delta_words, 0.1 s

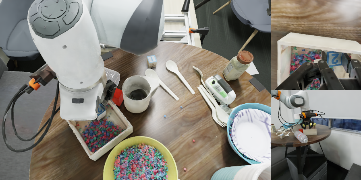R -106 498 186, -2 100 -1, 69 2 72, 32. Camera 535, 0 89 45, 100 0 0

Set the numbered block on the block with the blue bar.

R right 3 up 25 away 1 ccw 1 close 32
